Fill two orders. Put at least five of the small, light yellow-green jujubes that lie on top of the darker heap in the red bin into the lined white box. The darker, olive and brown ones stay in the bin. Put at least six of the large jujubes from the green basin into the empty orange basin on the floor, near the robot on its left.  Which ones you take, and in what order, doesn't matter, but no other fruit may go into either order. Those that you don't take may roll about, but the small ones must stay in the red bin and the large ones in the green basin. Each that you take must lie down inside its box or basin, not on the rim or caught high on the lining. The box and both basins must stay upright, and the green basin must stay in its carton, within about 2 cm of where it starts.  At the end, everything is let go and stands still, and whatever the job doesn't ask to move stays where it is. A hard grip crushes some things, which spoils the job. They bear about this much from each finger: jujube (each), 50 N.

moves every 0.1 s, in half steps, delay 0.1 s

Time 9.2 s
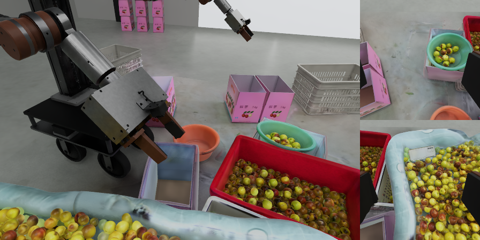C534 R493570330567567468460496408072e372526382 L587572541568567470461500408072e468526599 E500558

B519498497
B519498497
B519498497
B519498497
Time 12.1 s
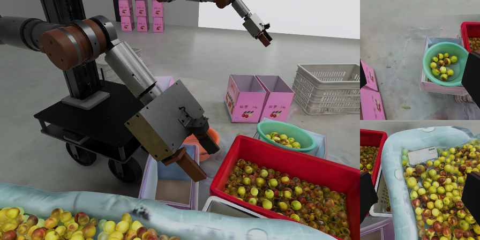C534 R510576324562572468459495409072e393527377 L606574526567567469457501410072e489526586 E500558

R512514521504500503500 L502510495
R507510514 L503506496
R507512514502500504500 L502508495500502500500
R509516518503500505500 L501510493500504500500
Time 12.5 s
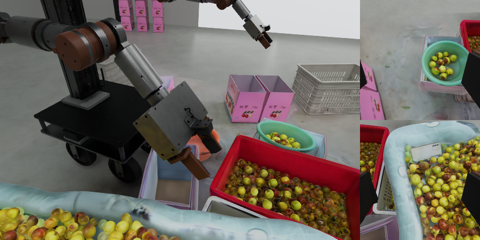C534 R512579328560574469459496409072e396527379 L607576524566567468456500410072e490526586 E500558

R512514521503500505500 L501512493
R509510514 L500508496
R509510514504500503500 L502508495502502499500
R509516518 L503512492
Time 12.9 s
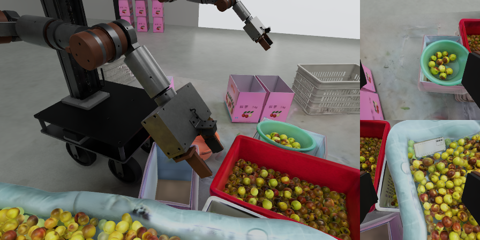C534 R514582331557577471459496409072e400526382 L607578523566567467454501411072e491526586 E500558

R512516521502500504500 L501512493500504500500
R507512514 L500508496
R509510514502500504500 L503510496
R509516518503500505500 L503512492503502501500
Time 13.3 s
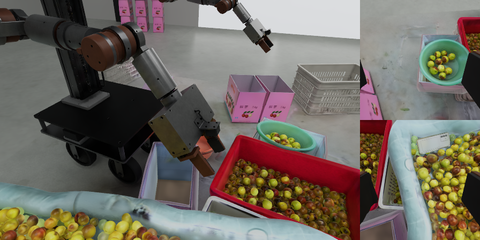C534 R515585335555579472459496409072e403526384 L607580522565567466453501412072e492526586 E500558

R512516521504500505500 L503512492
R509510514 L502508495
R509510514501500502500 L502510495500502500500
R509516520502500504500 L503514492500504500500
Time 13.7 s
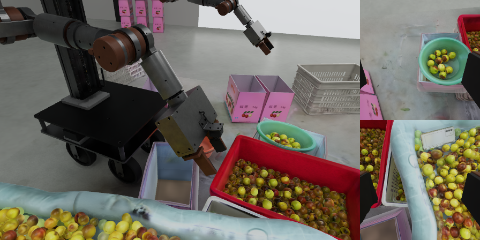C534 R517588338553581473459497409072e406525385 L608583520565568466451502413072e494525585 E500558

R510516522503500505500 L500514491
R509510514 L502510495500502500500
R509510514502500504500 L502510495500504500500
R509516518503500505500 L501514493
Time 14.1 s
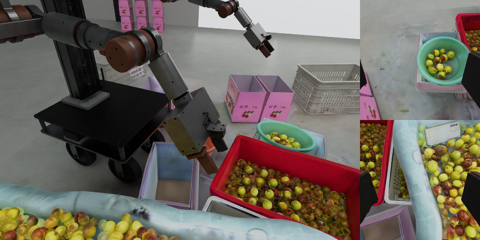C534 R519590341550582474459496409072e409525387 L608585519564568464450502413072e495525585 E500558

R512516521504500505500 L503514492503502501500
R509510514 L501510493
R509510514501500502495 L503510492500504500500
R509516520502500504495 L503514492
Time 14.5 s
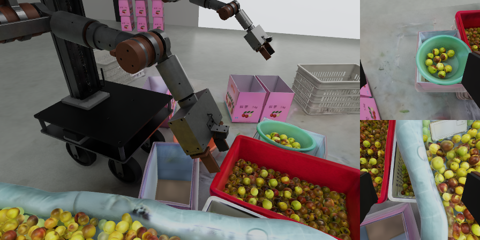C534 R521594345547585476459497409071e413524389 L608588517563569463448502415072e497525584 E500558

R510516522503500505500 L503516492502502499500
R509510514 L501510493
R509510515504500503500 L501510493501502502500
R509514518504500505500 L502514490501504502500
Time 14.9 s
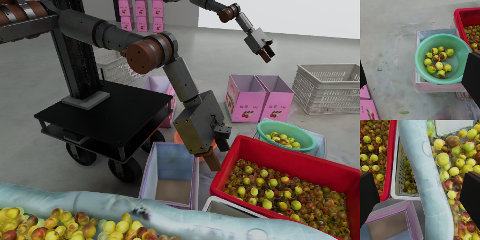C534 R522597349545587477459497409069e417523390 L609591515562569463446503416072e498525583 E500558

R511514519503500505500 L504516489502504499500
R509510514 L504512494
R509510515501498502500 L504510494500502500500
R509516518502500504500 L502514490500504500500
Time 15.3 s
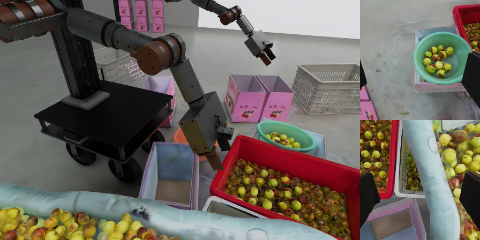C534 R524600352542588479459497409069e421521391 L609593514561569462444504417072e500524582 E500558

R512516521503500505500 L501518488502504499500
R509510515e513496490 L502512495
R509510514504500503500e512496488 L503510492501502502500
R509516518503500505500 L502516490501504502500
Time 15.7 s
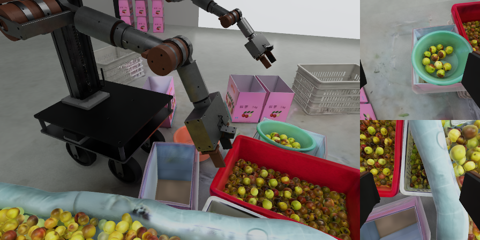C534 R526603357539590481460498408069e424520391 L610596512560569461443504418072e502524580 E500558

R511514519502500504500 L504516489500504500500
R509510514 L501512493
R507510514502500504500 L503510492502504499500
R509516518503500505500 L505516491
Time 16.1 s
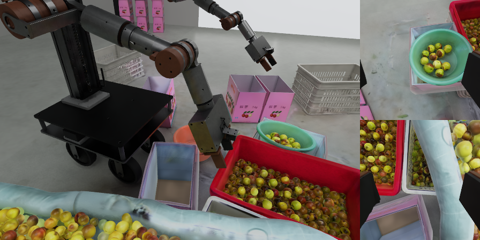C534 R528606359537591482460498408069e428518391 L610599510559570460440504420072e505524579 E500558

R512516521503500505500 L504518489501504502500
R509510514 L503512492
R510508513504500503500e516492486 L503510492502502499500
R510514517e522488485 L502516490502504499500
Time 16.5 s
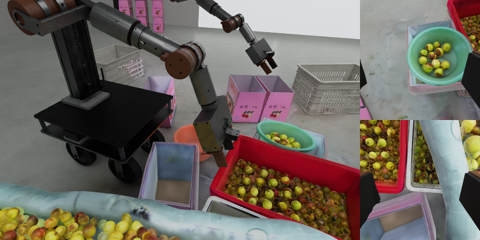C534 R530609364533593484460499408069e433516391 L611603508558570459438505421072e508523577 E500558

R512514516502500504500 L503518488
R507510514 L503512492
R509510514502500504495 L503512492500504500500
R510514517503500505495 L502516490503506501500
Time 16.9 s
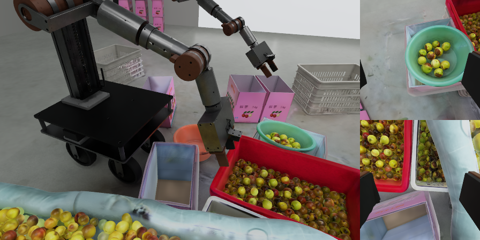C534 R531612367531594485460499409067e438513390 L611606506557570458437505423072e510522575 E500558

R512514521503498505500 L504518489
R509508515 L505510491
R510508513502500504500 L502512490500504500500
R509516518 L501518488
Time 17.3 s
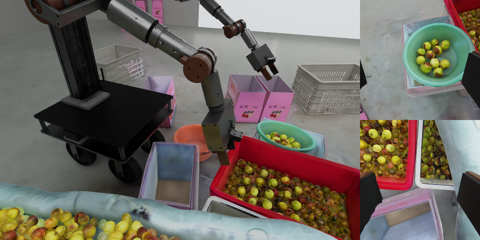C534 R533615370527595487460499408065e444509389 L612609504556571457434506425072e513521572 E500558

R513514518502500504500 L503518488502504499500
R509508514e543464479 L503512492
R510506513504500503500 L503512492501502502500
R509514514503500505500 L504518489501504502500
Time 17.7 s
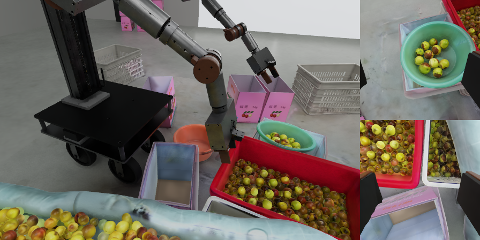C534 R534618375525596488460499408065e453503386 L612612502555571456433506426072e516520569 E500558

R508514523503500507500 L505518487502506499500
R513512514 L501518493
R509514514502500504500 L501518493500502500495
R509516518503500505500 L504520489500504500495
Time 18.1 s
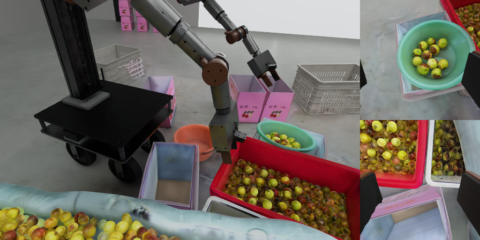C534 R536620377522597490460500408065e460500384 L613615499553572455431507428071e518524570 E500558

R512520521503500505500 L505524487502506499500
R509514514 L501516493
R510514513502500504500 L501518493
R510518517 L504520489501504502500
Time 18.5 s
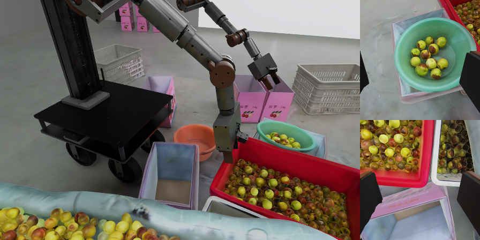C534 R538623381519598491460499408065e463504386 L614619497552572454429508430069e520531572 E500558

R514520520504500503500 L504524485
R507514514 L503518492502504499500
R509516514502500504500 L502518490
R509518518503500505500 L503518488500504500500
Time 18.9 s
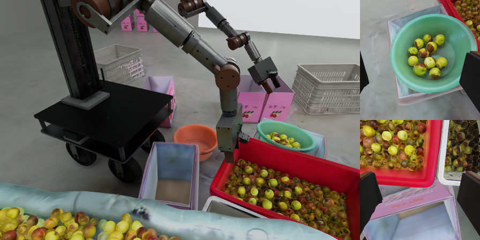C534 R540626384516598493460500409065e465509387 L614623495550573454427508432069e522538574 E500558

R512522521503500505500 L503524488500506500500e514550516
R510516513 L503518492
R510516513502500504500 L505518491502502499500
R510520517503500505500 L504522489502504499500
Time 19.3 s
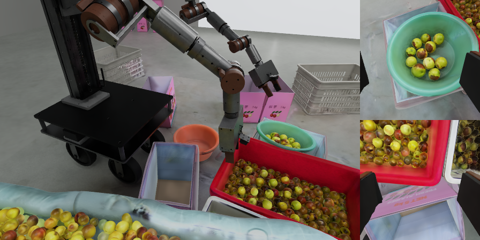C534 R541630388513599495460500408065e467514389 L615627493549573453425508434069e524545576 E500558

R511524519503500505500 L503524488500506500500
R509518514 L503516492
R510518511503500505495 L505518491502502499500
R511522515504500505495 L503524488503504501500
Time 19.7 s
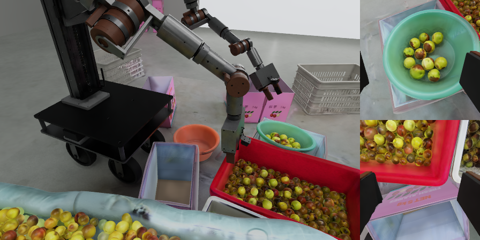C534 R543633391510599496460501408063e470519391 L615630491548573452423509437069e527553578 E500558

R512524516503500505500 L504524485500506500500
R510518511 L504516489
R510520511503500505500 L503518492502502499500
R511524515503500505500 L504524489503504501500
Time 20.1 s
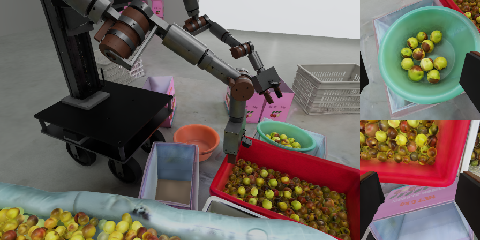C534 R545637393507600498460501408061e472525392 L616634489546574451421509439069e530561579 E500558

R509526514504500503500 L505526487501506502500
R509516509503500505500 L503514492
R506510504 L501508497
R510516506 L503518492500502500500
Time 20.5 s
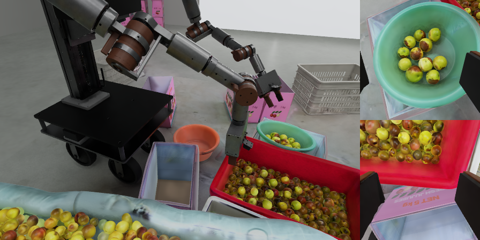C534 R546640395504600500460502408061e474531392 L617637487544575451419509442069e533569580 E500558

R510524511501500502500 L504526489502504499500
R510528513 L506524488
R509520509502500504500 L503518492500504500500
R506520508 L503520492
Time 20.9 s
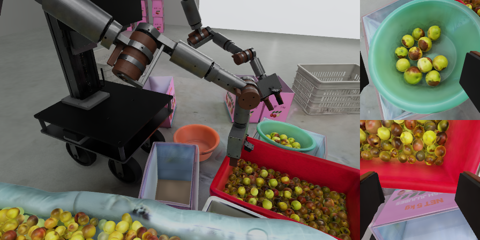C534 R548644397504600500460502408061e475537393 L617641485544575450419510443069e535576580 E500558

R511526508 L506524488502504499500
R511528510 L505526487502506499500
R508520507 L505518491
R507520506 L504520494500504500500
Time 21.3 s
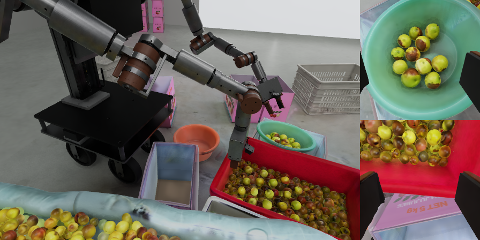C534 R549649399502600501460502408061e477544394 L618645483542575449416510446068e539584580 E500558

R510526506 L504526489
R509528509 L506528488503504501500
R505520506 L503518492
R506522504 L506518493500504500495
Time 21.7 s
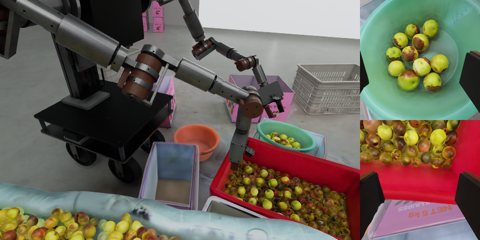C534 R551653401502600501460502408061e478551395 L619650481540576449415510449068e542591580 E500558

R507524506 L506524493500506500495
R508530507 L506528493
R506522504 L504520494502502499500
R506522504498500501495 L504520494502504499500
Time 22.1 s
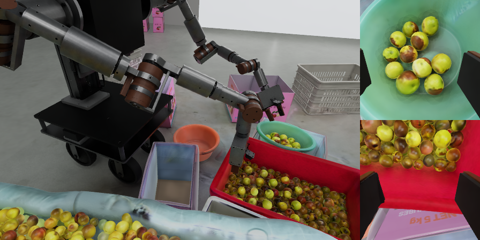C534 R552658402502600501460502408061e478557396 L620654480538577448413510451065e544596579 E500558

R509526505499500498495 L506524493500506500500
R508528503 L506528493
R504520503 L505518496503502501500e512528497
R505522502 L503518492e514534496
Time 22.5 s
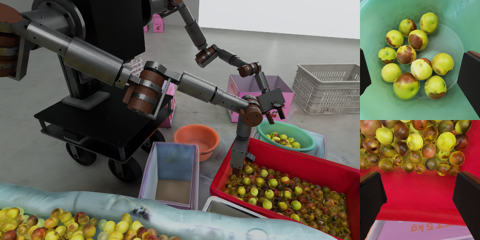C534 R553662402503600501460502408057e479562396 L620659479537577448412511454065e547601579 E500558

R505522502 L505520491500504500500
R504520503 L506520493
R503516501 L505516496e509530496
R504518500 L504516494500502500500
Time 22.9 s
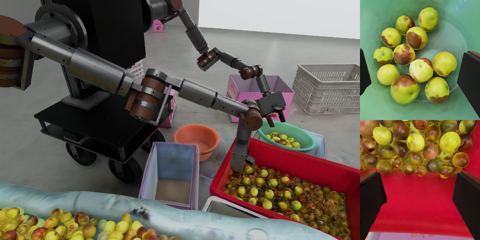C534 R554666403503600501460502408057e479567396 L621662477535578448411511456065e549605578 E500558

R503514501 L502510495
R503510501 L505508496
R503512501 L505510496e510532498
R504514500 L505512496
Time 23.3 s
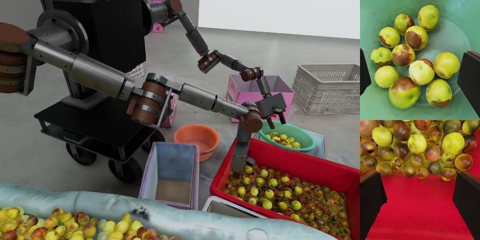C534 R555668403503600501460502408057e479571397 L622664476535578448410511457065e550608577 E500558

R504514503e509492487 L504510494
R500510500e510496489 L502506495
R504506503 L502508495
R502508499 L503506496e505510497
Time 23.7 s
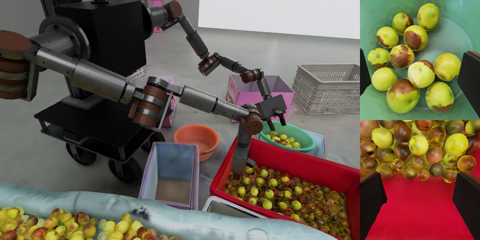C534 R555670404503600501460502408057e480573397 L623666475535578447410511457065e551612576 E500558

R500506500 L501504497e504510500
R502506499 L501506497
R502506499 L503504496
R501506502 L503504496
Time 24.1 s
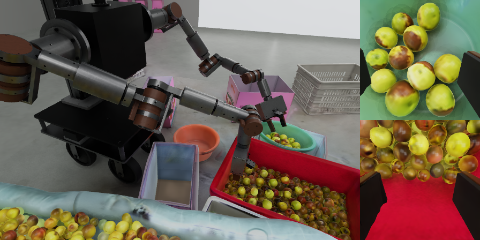C534 R556671403503600501460502408057e480575397 L623667475535578447410511457065e552613576 E500558

R501506502 L501504497e504514498
R502506499 L501506497e503514496
R504508498 L503508496
R501506502 L504504498
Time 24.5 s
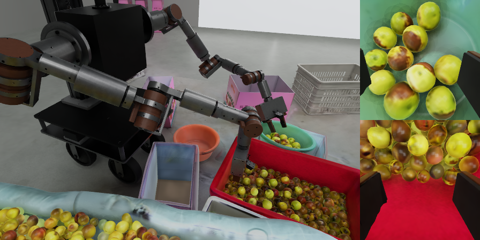C534 R556672403503600501460502408057e480576397 L623668474535578447410511457065e552615575 E500558

R501506502 L501506497
R502506499 L501506497e504516498
R502506499 L501504497e504516498
R501508502 L500506496
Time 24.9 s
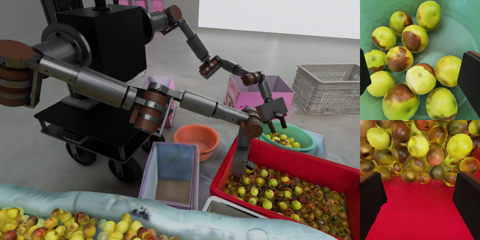C534 R556673403503600501460502408057e480577397 L624669473535578447410511457065e552616574 E500558

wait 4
B504498500
B508496501
B512495501
B511495501
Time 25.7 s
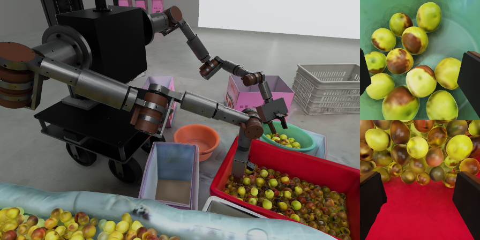C534 R556674403503600501460502408057e480578396 L624669473535578447410511457065e553617574 E500558

B507497500
hold
hold
hold
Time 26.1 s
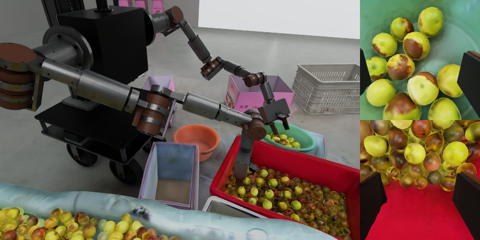C534 R558674401503600501460502408057e482578395 L626669471535578447410511457065e554617572 E500558

hold
R504500503e500498500
R514496511499498494500e503490496
R525492524497494488500e506480493
R529488533496492486500e506470490
R529486537497492484500e508460483
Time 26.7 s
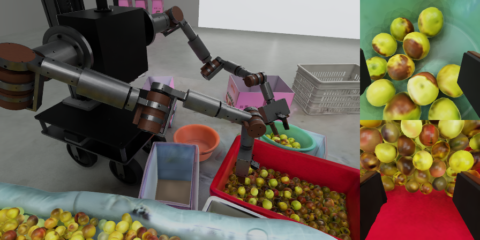C534 R562673404508600499463502407057e483575394 L626669471535578447410511457065e554617572 E500558

R525488539498492481500e509450476
R514492535498492481500e505448487
R503498507494494483500e504444489
R492502497496498486500e503444488
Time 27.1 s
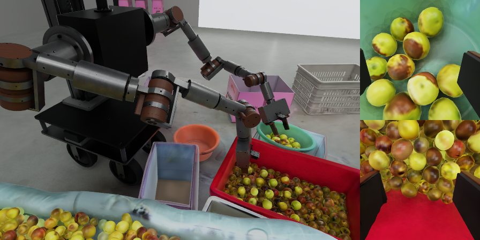C534 R566671413521598499468506406057e484566391 L626669471535578447410511457065e554617572 E500558

R480504490498502490500e500446487
R470506479498504492500e500446487
R467508467498506492500e498450487
R468506460499506494500e497456488
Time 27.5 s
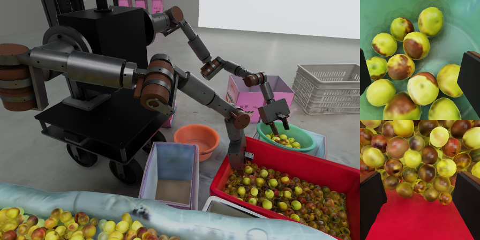C534 R561673411531595497467508406057e484554388 L626669471535578447410511457065e554617572 E500558

R469504462500506496500e498464490
R475502465499508498500e497472493
R485500478e498484496
R497500493e499494498
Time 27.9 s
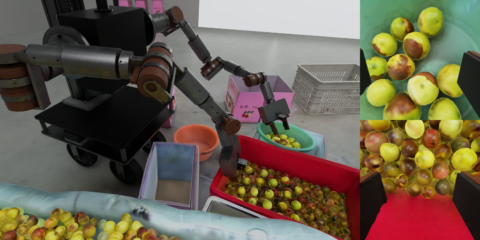C534 R555674404533594496463509408057e484547387 L626669471535578447410511457065e554617572 E500558

hold
hold
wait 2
R502504499 L504504498
R504510498 L505506496
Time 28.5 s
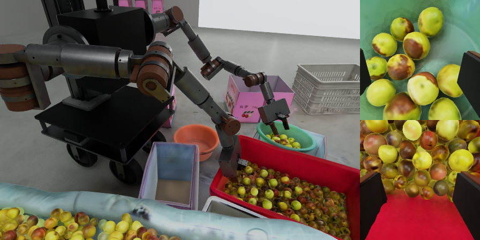C534 R555674404533594495462509408057e484546386 L626669471535578447410511457065e554616572 E500558

R504512498 L503506496
R502510499 L502506495
R502510499 L503506496
R503508501 L503504496
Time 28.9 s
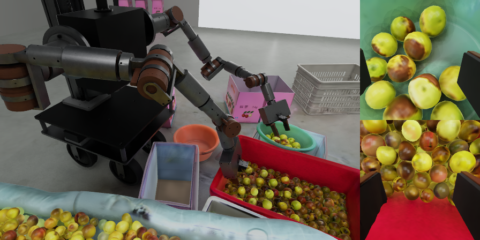C534 R556675403533594495462509408057e484548386 L627670471535578448411511457065e554616571 E500558

R503508501 L503504496
R502508499 L501504497
R502508499 L501504497501500497500
R502506499 L501504497
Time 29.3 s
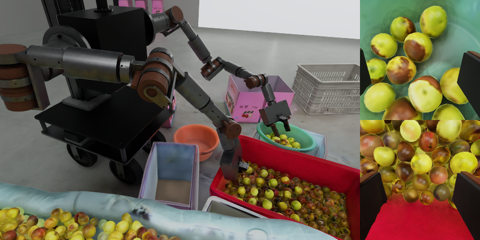C534 R557677403533594495462508408057e484550386 L627671470535578448411511457065e554616570 E500558

R500504500 L501504497
R500504500 L501504497
R502506499 L502504499
R503508501 L502504499
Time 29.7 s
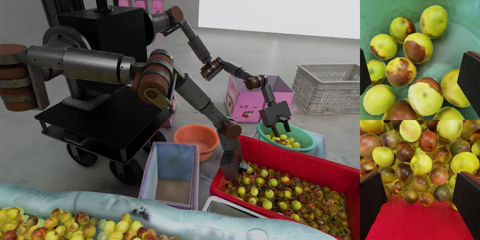C534 R557678403533594495462508408057e484551386 L627671469536578448411512457065e554616569 E500558

R503506501 L501502497
R500506500 L501502497
R500506500 L501504497
R503506501501500497500 L501504497
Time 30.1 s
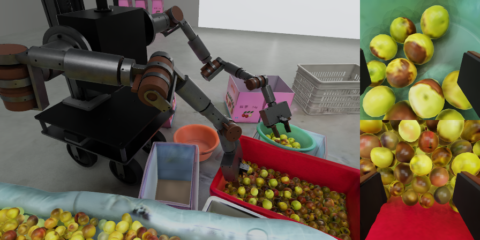C534 R557679403533594495462508408057e484552386 L628672469536578448411512456065e554616568 E500558

R502504499 L501504497
hold
hold
hold
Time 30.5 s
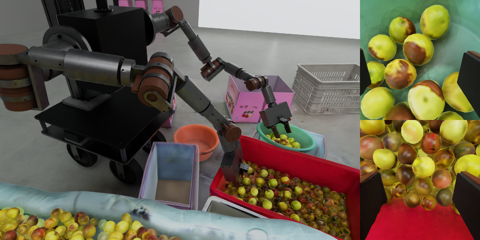C534 R558679403534594496463510408057e484553386 L628672469536578448411512457065e554616567 E500558

hold
R504512498 L504508494
R505524496 L507518488
R505530496 L508520485
R505530496 L508520485
R506528495498502501500 L508520483
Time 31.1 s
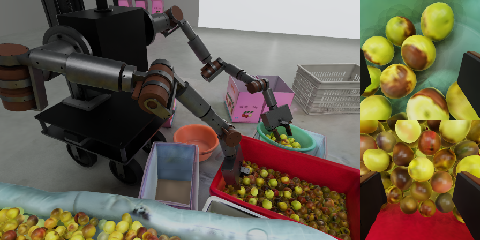C534 R559684402534594496463509408057e484558386 L630676466536578448411512457065e554616564 E500558

R505528497 L508520483
R506528499 L508520485
R506528499 L509518487
R504520498 L506514488
